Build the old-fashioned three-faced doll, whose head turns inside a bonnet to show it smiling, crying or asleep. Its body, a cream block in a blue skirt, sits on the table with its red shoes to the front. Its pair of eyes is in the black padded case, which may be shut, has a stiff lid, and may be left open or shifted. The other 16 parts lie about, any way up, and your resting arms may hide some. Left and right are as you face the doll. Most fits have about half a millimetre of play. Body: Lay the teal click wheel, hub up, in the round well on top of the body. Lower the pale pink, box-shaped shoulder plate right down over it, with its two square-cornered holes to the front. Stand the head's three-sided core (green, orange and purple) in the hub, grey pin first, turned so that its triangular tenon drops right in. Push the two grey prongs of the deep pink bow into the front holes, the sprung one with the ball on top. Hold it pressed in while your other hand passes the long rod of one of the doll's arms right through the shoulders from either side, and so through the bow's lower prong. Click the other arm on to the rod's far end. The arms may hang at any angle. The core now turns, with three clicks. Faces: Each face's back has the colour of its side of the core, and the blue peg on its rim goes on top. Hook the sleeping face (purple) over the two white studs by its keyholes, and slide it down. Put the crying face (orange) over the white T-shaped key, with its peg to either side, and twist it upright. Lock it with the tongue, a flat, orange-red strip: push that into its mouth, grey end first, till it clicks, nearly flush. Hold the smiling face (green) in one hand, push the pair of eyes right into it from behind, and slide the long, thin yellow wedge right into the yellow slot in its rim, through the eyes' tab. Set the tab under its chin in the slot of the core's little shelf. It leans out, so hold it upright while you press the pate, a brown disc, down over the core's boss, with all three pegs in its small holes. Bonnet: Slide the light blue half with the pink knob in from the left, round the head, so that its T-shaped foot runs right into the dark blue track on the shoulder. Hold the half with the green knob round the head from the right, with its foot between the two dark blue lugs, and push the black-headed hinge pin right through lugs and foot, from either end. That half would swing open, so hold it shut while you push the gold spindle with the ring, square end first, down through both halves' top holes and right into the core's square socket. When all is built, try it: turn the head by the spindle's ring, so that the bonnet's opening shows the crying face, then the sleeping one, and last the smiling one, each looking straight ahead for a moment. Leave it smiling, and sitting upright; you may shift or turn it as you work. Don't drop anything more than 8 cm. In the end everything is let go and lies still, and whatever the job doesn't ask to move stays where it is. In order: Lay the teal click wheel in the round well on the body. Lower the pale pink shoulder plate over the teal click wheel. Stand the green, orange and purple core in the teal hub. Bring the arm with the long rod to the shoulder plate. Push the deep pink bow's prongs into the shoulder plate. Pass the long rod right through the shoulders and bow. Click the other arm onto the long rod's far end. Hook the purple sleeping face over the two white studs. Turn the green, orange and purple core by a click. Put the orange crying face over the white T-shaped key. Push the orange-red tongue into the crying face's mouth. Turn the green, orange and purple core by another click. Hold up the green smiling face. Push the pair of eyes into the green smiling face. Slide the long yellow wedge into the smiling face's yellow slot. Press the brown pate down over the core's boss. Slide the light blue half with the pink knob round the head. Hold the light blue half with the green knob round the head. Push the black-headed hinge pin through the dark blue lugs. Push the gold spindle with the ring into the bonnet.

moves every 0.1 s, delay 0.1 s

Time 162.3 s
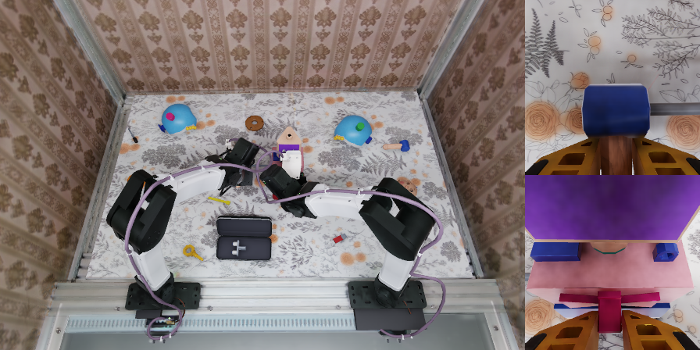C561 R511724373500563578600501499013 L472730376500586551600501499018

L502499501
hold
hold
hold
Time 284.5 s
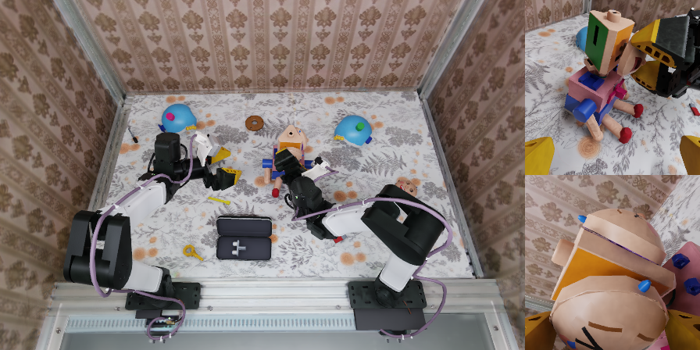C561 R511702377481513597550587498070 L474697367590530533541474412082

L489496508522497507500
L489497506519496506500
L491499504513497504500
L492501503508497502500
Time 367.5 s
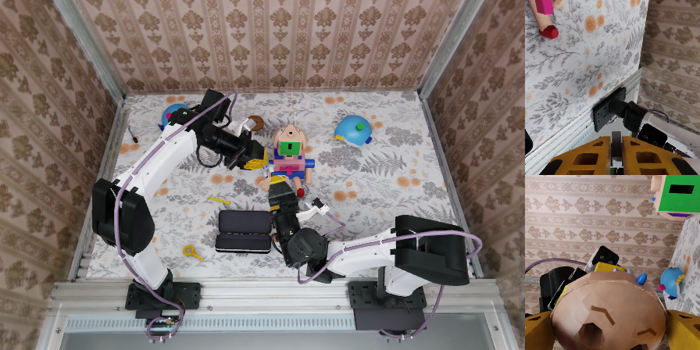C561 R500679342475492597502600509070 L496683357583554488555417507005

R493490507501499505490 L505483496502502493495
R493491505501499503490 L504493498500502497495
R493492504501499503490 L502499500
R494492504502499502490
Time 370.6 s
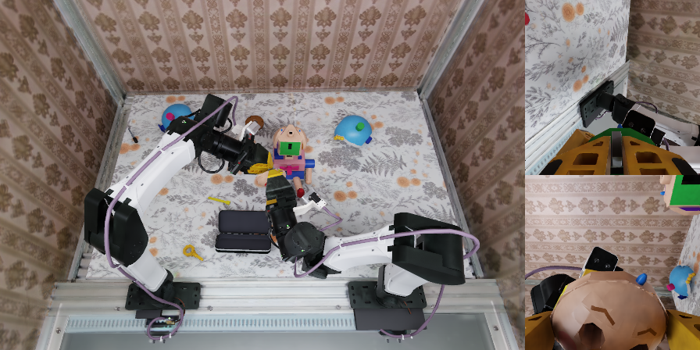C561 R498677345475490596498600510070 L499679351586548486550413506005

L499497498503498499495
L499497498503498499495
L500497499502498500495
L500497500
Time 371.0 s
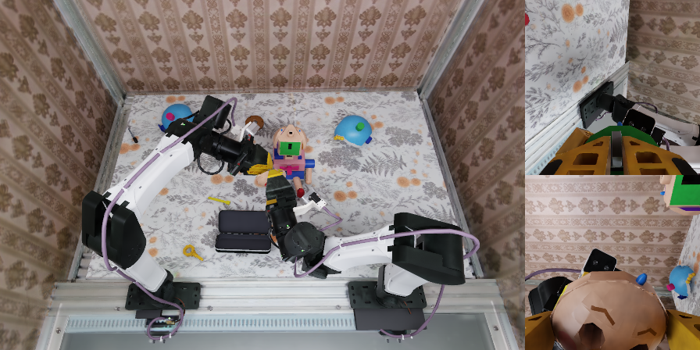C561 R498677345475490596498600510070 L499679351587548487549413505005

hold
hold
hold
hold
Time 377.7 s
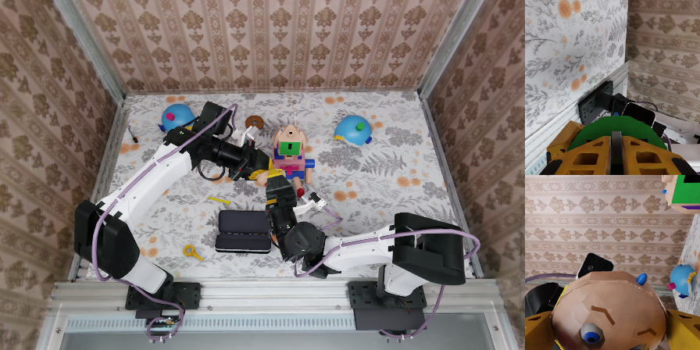C561 R498677345474490596498599510070 L500678347587548489549413504005

L499502498496500500495
L499502498497500500495
L499502498497500500495
L499502498497500500495
L499502498497500500495
L499502498497500500495
L499502498497500500495
L499502498497500500495
L499502498497500500495
L499502498497500500495
L499502498497500500495
L499502498497500500495
L499501498
L499501498
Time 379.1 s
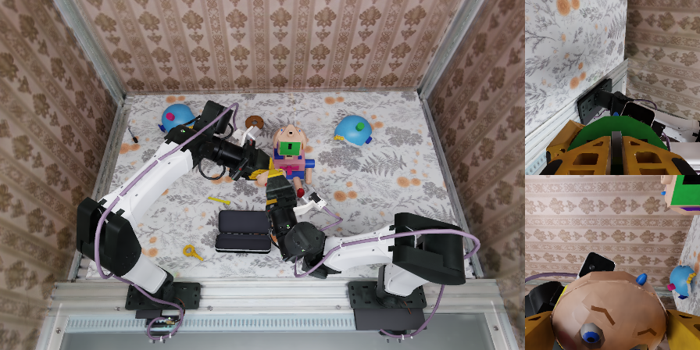C561 R498677345475490596498599510070 L500678347587548487549413505005

L499501498
hold
hold
hold
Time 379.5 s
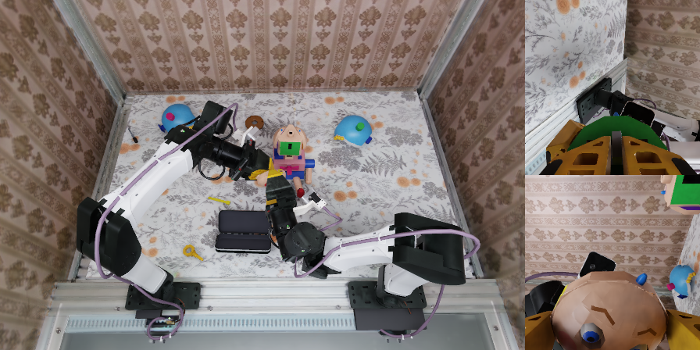C561 R498677345475490596498600510070 L500678347587547486548413505005

L500501497499499501495
L500501496500498501495
L500501497
L500500497
L499499499503498502495
L499499501504498502495
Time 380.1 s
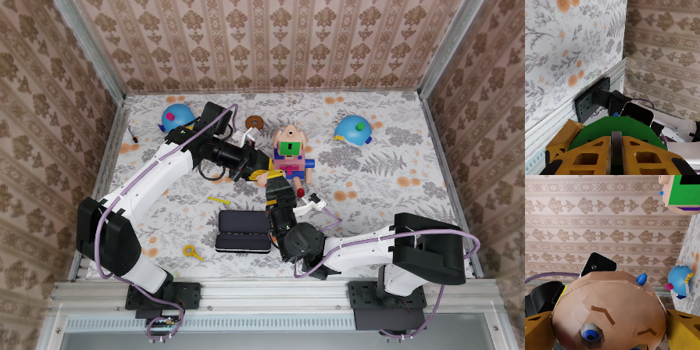C561 R498677344475491596498600509070 L500679347587547486548413508005

L499499501504498502514
L499499501504498502512
L499499502505498502510
R501498501 L499499503506498502500
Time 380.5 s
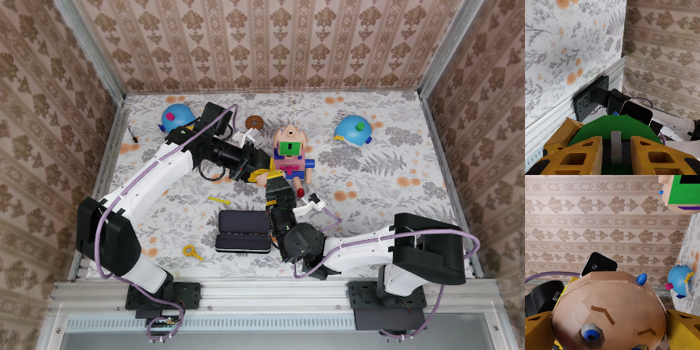C561 R498677344475491596498600509070 L500679346588546485547412509017

R501498501 L498499503506498502500
R501498501 L499499503506498502500
R501498501 L499499503505498502500
R501499501 L499499503505498502500
R502499501 L493496505505498502500
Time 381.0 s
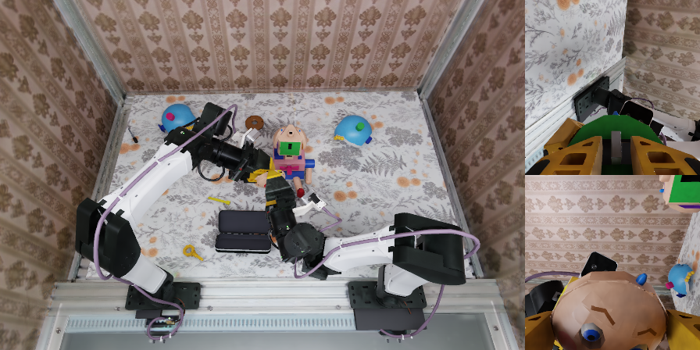C561 R498677344474490596498600509070 L500679346587547486548413508017

R502499502 L487493506504498502500
R502500502 L478489507503499501500
R502501502 L470484508502499501500
R503503502503498493490 L469483510500496504500
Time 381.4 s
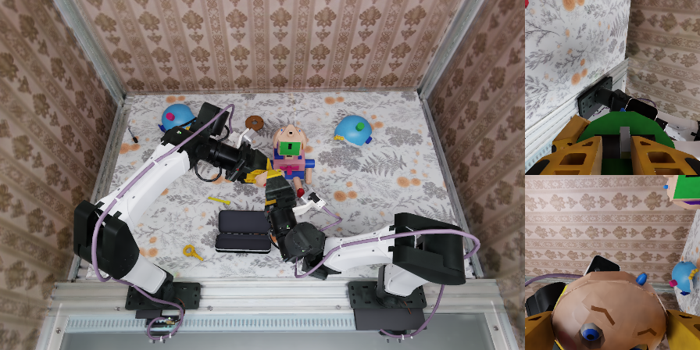C561 R497676344473489596496599510070 L497678345587548486549413509017

R505505504506496486490 L470487511497493508500
R504508502509493480490 L475494513495490512500
R500511499510490475490 L481500514494489515500
R494513496511487473490 L484507517493487517500
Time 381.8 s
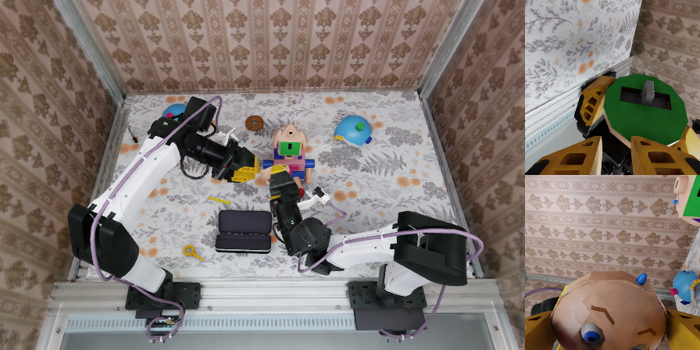C561 R501675348473486595503599516070 L490676344584553486555419519017

R490513494512485472490 L485512522492485519500
R489513493512484472490 L485518525492483521500
R489513492513483472490 L485520526493483521500
R489513492514483472490 L485523527494482521500
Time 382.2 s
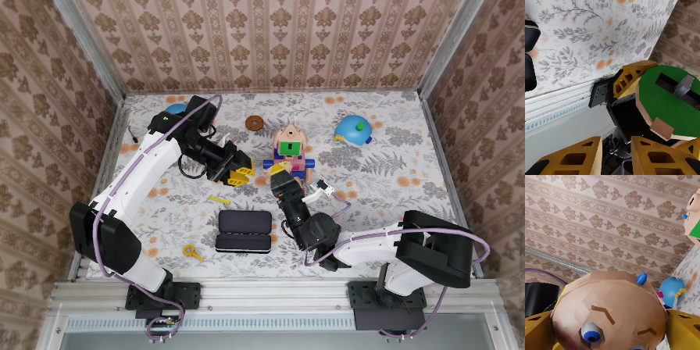C561 R503677350463483591522594527070 L486680343575564485565433536017

R488514491514483472490 L484525528495482521500
R487514490514483473490 L484527529496482521500
R487514489515483473490 L484529529496481522500
R488514489515483474490 L484532529496481522500
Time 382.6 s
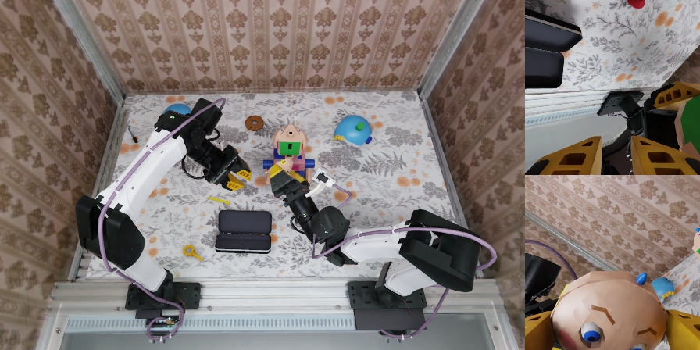C561 R503678352451481585539582541070 L483687344563576485570452552017

R488516488515483474490 L483535529496481522500
R488515488516483475490 L482537528497480523500
R489516487516483475490 L480540527497480524500
R489516487517483476490 L480542527498479524500
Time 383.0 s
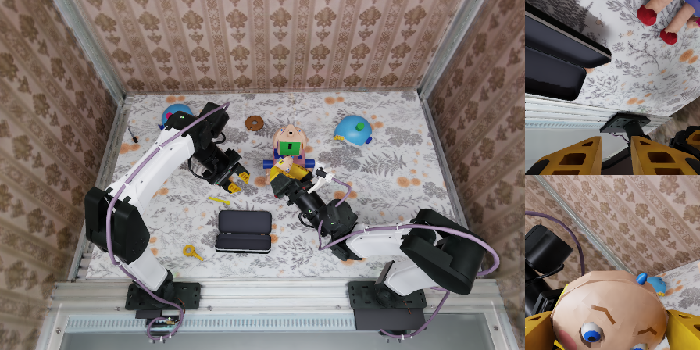C561 R504679353441480578549568555070 L480695346552584485570468564017

R489517486517482476490 L480542529500479524500
R489516486517482477490 L480543530502479524500
R489517486517482477490 L481542533504479524500
R489519486517482478490 L481542534506479524500
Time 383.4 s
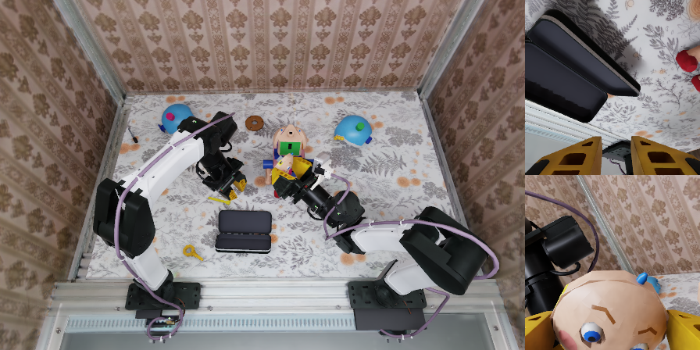C561 R504680355429480567554545571070 L475707345533593482562493578017

R489521486517482478490 L481542535507479524500
R489522487517482479490 L480543535508479524500
R488523488516483480490 L481541535509480523500
R486521489511485484490 L484532533510484518500
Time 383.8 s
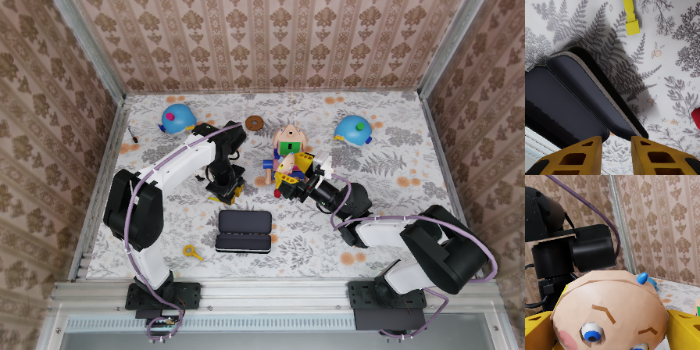C561 R506681355419482556552521583070 L472718347515597483549508587017

R486516489511486487490 L485528532511486517500
R487514491510487489490 L485525531511487515500
R489516493508489489490 L486525530511488515500
R490515493507490490490 L486524529510490514500
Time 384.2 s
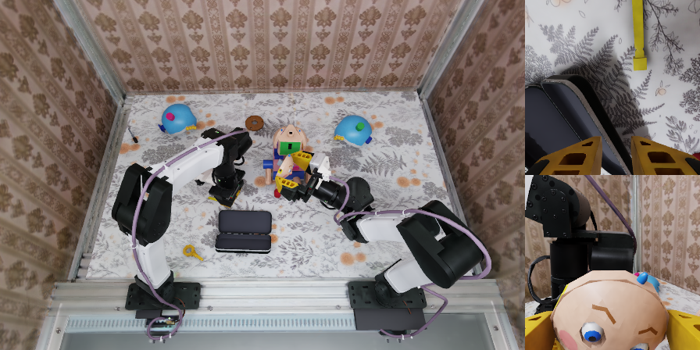C561 R505683355413485546546505589070 L469725349503599485538512592017

R490513492504491492490 L488519528510492511500
R491516495507489490490 L490513527509494508500
R492520497510487488490 L491510525509496506500
R492522498513486486490 L492509524508497505500
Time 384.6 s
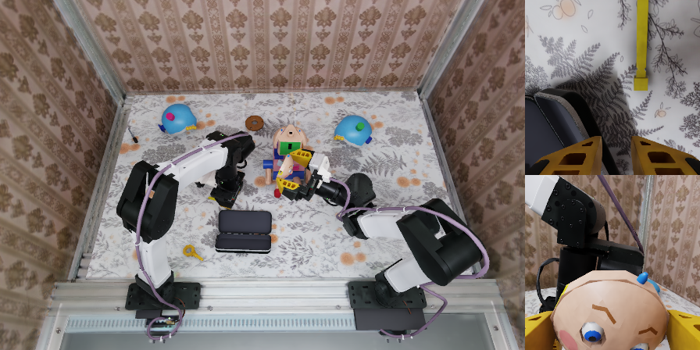C561 R505682355409485540541492591070 L468728350497599487532513594017

R492523496515484486490 L493509524508497505500
R491522493516482486490 L493508523508497505500
R492523493516482486490 L494507521507498504500
R491522491510485489490 L495503517506499503500
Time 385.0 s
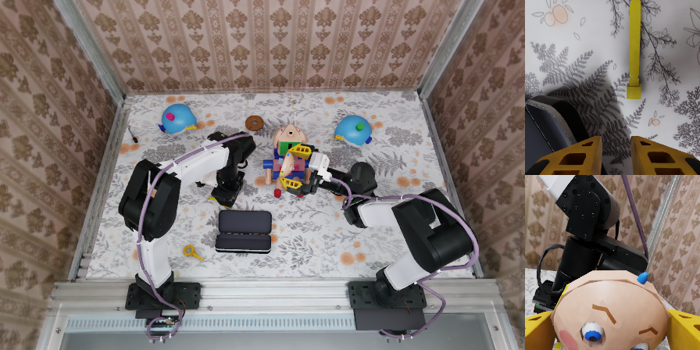C561 R506683357405488528530470590070 L467730352494599489531512594017

R491523490503489492490 L497499512504499501500
R490524491496492494490 L498498509
R491523494494494495490 L500497505
R492521495493495495490 L502497503
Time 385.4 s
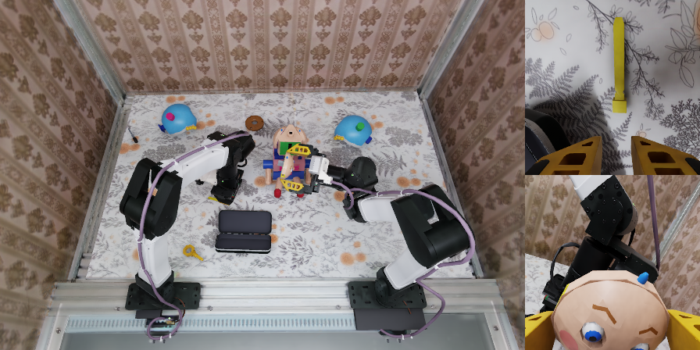C561 R506684356403489520522458588070 L466731355492599493529509595017

R492521496492496496490 L502498501
R493518497492497496490
R495513498494498497490
R496507497496498499490
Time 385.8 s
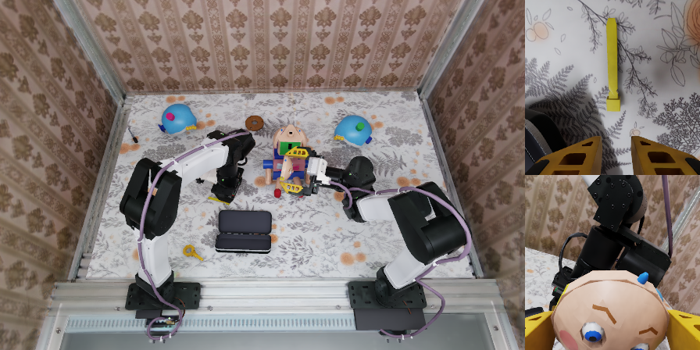C561 R505688356402493518520461590070 L466731356493600494529508595017

R497503497
R498501498
R499498499
R500497499
